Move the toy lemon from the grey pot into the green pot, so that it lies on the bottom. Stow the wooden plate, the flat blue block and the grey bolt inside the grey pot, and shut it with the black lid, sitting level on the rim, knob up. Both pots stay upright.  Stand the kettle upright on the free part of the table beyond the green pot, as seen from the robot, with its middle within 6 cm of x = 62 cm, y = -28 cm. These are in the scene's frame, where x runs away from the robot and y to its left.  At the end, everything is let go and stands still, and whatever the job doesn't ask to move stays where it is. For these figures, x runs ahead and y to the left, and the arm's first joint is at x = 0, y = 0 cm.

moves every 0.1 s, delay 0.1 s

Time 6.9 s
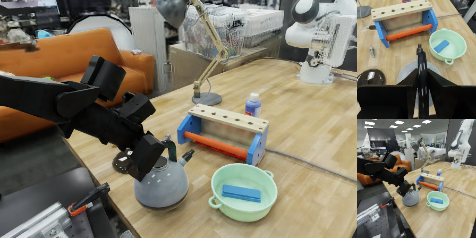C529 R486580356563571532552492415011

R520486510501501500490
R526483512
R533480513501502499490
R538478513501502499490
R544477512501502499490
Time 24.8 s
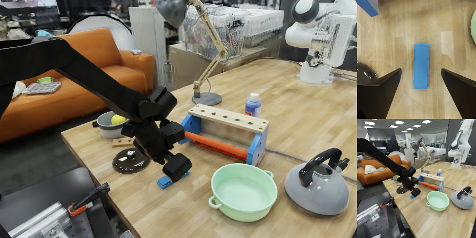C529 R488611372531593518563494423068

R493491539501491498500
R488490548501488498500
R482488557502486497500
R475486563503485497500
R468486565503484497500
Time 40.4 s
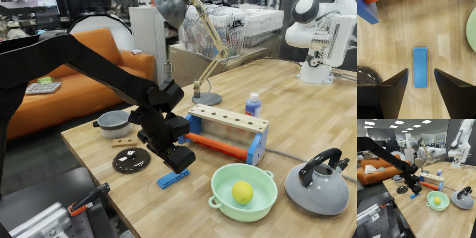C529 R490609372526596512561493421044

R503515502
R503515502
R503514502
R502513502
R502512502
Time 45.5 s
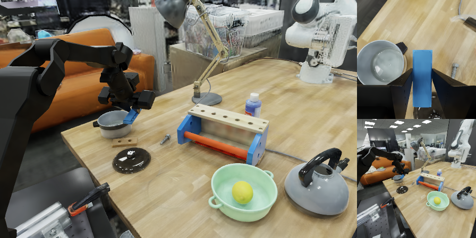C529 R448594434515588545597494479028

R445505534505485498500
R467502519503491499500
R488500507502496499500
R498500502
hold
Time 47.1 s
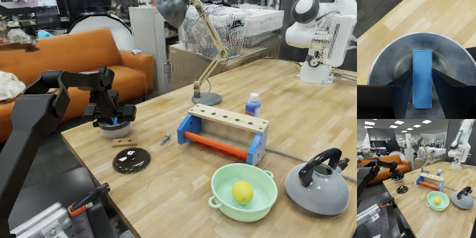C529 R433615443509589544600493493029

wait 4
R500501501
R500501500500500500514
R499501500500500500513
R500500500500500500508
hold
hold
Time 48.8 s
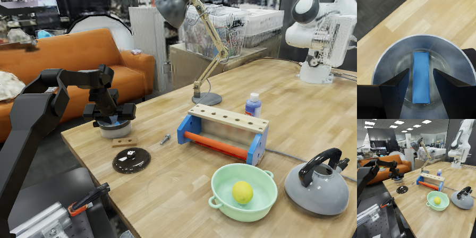C529 R433611443509589545600493493040

R501484500
R500485499
R500489500501500500500
R500488500502500500520
R500486499502500500520
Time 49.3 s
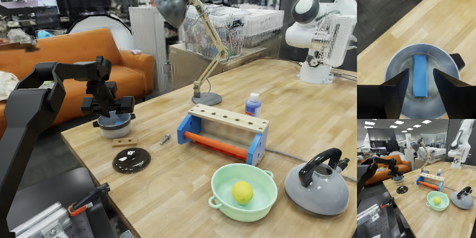C529 R433605443510588547600493493051

R500486499502500500509
R500492500
hold
hold
hold
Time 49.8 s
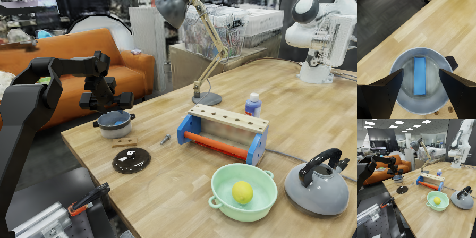C529 R433601443510587549599493493060

R500500499499499500500
R501500496498497499500
R504499493497493497500
R505499489496488496500
R506499486495485495500
R505499483495482495500
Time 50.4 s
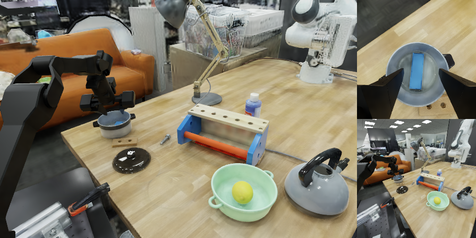C529 R435601439507589545599488508060

R506498481495480495500
R506497479494478496500
R507496478494477496500
R506495477495476496500
R505495476496476496500
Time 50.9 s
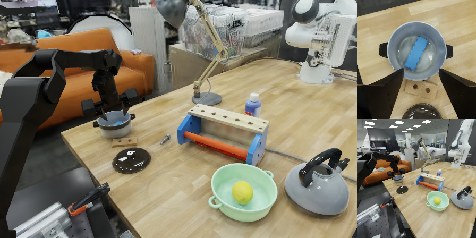C529 R438599429497593538588485545060

R504495476497476497500
R504495477498477499500
R503495479498478499500
R503495480499481499500
R501495482499484500500
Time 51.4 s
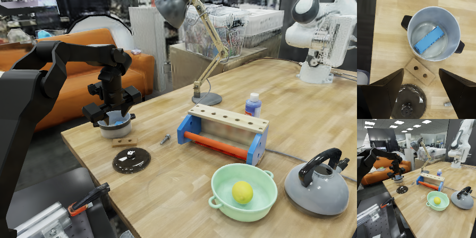C529 R441596418486594531564485575060

R500496486500486501500
R500496490501489500500
R500498494500494500500
R500499498
hold
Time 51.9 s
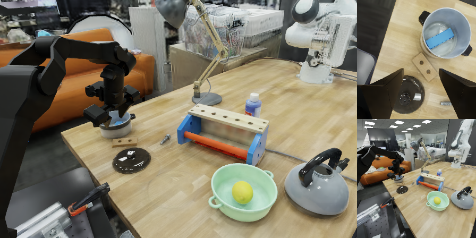C529 R441594413480594529552485584060

hold
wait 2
R501502501500498500500
R503511504501492500500
R505522507501485501500
R506530508502481501500
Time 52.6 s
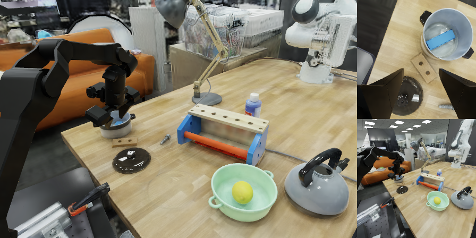C529 R442599415476593528544485589060

R507531507502480501500
R505527506503483502500
R503518503502489502500
R502508501501495501500
hold
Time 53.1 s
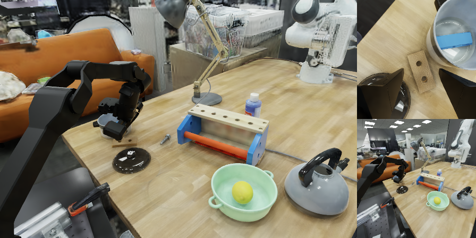C529 R444610417468591524522483596060

hold
hold
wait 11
R499506501
R497511502499500500500
R497516501497500500500
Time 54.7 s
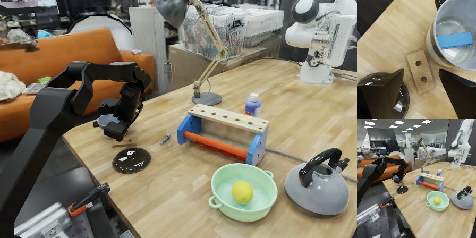C529 R443612417467591524522483596060

R497516501
R497512501
R498510501
R498511501
R499507501
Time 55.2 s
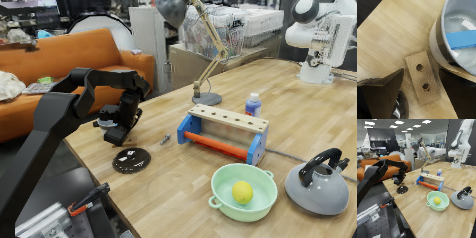C529 R442617418467592522522484596060

R499504500
R500501498499500500496
R499501497
R499500498500500500492
R499501498
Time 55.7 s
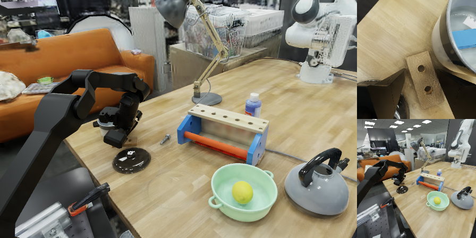C529 R442618417467592521522485597054

R501500499500500500491
R500500499499500500491
R500500500500500500491
R500500500500500500491
R500501500500500500495
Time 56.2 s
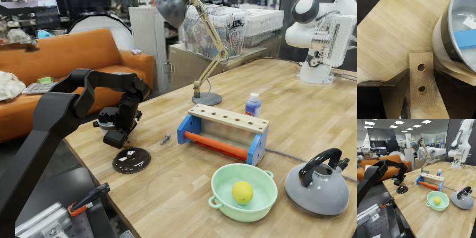C529 R442618417467592522522485596040

R500500500500500500491
R500501499500500500491
R500500500500500500495
R500500500500500500491
R500499500500500500495
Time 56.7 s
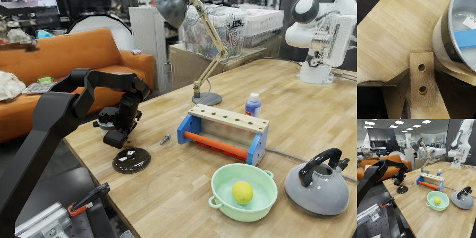C529 R442618417467592521522485597038

R500500500500500500495
R502495499500500500495
R503489499501500500506
R504484499
R504484498502500500500
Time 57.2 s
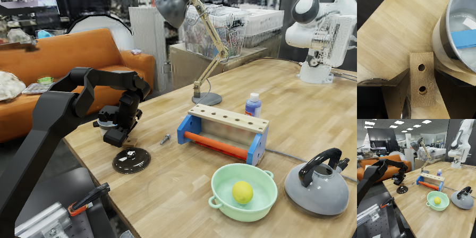C529 R442615417467592522522484596038

R503484498
R503485498502500499500
R504485499
R502489499
R503488499501500500500
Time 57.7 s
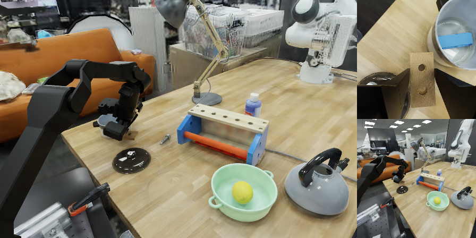C529 R444608416468592524522482596038

R503487497501500500500
R504484499503500499500
R503484498
R502485498
R503484499502500500500
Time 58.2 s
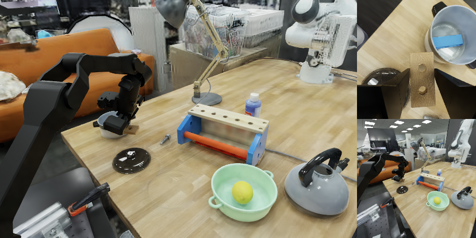C529 R446602415468591526522480596038

R503484499
R503488499
R502494499
hold
hold
